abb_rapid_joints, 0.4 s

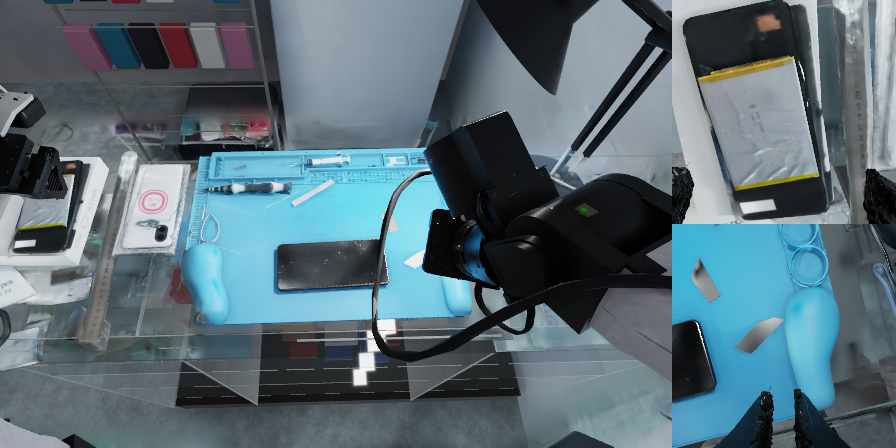R joints 25 69 50 -49 17 34, 257 -163 129, 44 -11 -89, -22 -98 1, 13. L joints 26 110 90 -59 4 32, 369 395 107, 20 2 -98, -12 -99 -4, 86. Camera 54 -2 561, 48 -3 -87, -3 -100 2
T_ROB_R: MoveAbsJ [25.4,68.6,49.6,-49.1,16.6,33.9], vmax, fine, tool0;
T_ROB_R: g_MoveTo 13.3;
T_ROB_L: MoveAbsJ [25.5,109.9,89.7,-59.0,4.1,32.0], vmax, fine, tool0;
T_ROB_L: g_MoveTo 85.9;

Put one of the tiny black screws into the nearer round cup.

T_ROB_R: MoveAbsJ [22.8,84.8,56.9,-41.7,15.9,36.9], vmax, fine, tool0;
T_ROB_R: g_MoveTo 12.1;
T_ROB_L: MoveAbsJ [24.9,104.5,87.7,-62.8,9.1,43.0], vmax, fine, tool0;
T_ROB_L: g_MoveTo 86.0;
